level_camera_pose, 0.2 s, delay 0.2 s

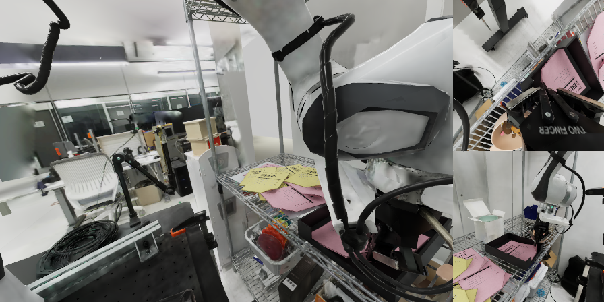R 229 292 237, 3 97 25, 32 -25 92, 2. Camera 342, -4 23 97, 99 16 0
R557573309503597525532475592002

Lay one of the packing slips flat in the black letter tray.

R561574310505596526530474592000
